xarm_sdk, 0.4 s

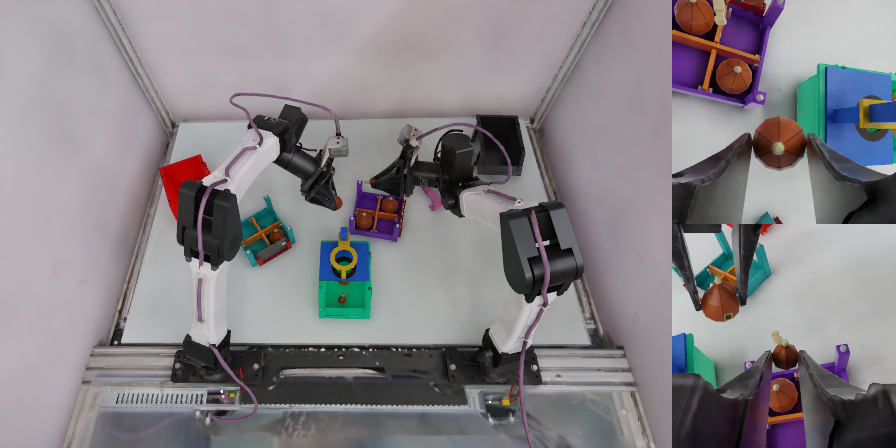R 401 -60 176, 27 95 -17, 94 -29 -16, 19. L 361 45 157, -19 -80 -57, -94 -1 34, 39. Camera -174 13 968, 50 3 -87, 1 -100 -3
right.set_servo_cartesian([400.9, -59.7, 176.0, -137.1, -76.7, 30.5])
right.set_gripper_position(197)
left.set_servo_cartesian([361.1, 44.7, 157.3, 149.2, -48.6, -65.0])
left.set_gripper_position(395)

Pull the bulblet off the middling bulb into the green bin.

right.set_servo_cartesian([354.7, -51.1, 183.2, -138.4, -69.1, 28.0])
right.set_gripper_position(0)
left.set_servo_cartesian([361.2, 44.6, 157.4, 149.2, -48.6, -65.1])
left.set_gripper_position(0)
